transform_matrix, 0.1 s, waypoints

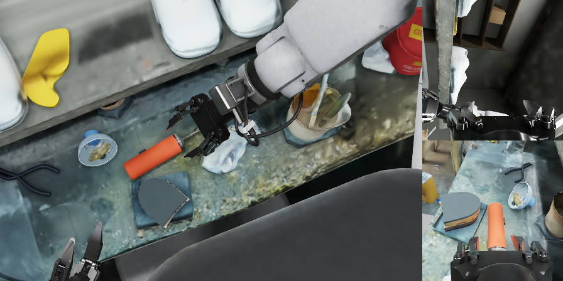R 314 -13 70, -3 65 -76, 98 18 11, 56. L 194 152 280, 72 -61 33, -18 29 94, 87. Camera 118 -4 1024, 18 -7 -98, -36 -93 0
right matrix: -0.209 0.977 -0.031 0.314 0.738 0.178 0.651 -0.013 0.642 0.113 -0.758 0.070; gripper: 0.056
left matrix: 0.667 -0.182 0.722 0.194 0.738 0.290 -0.609 0.152 -0.098 0.939 0.328 0.280; gripper: 0.087

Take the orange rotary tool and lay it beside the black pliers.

right matrix: -0.193 0.981 -0.024 0.318 0.744 0.162 0.648 -0.016 0.640 0.107 -0.761 0.066
left matrix: 0.670 -0.180 0.720 0.195 0.736 0.285 -0.614 0.153 -0.095 0.941 0.324 0.280; gripper: 0.088
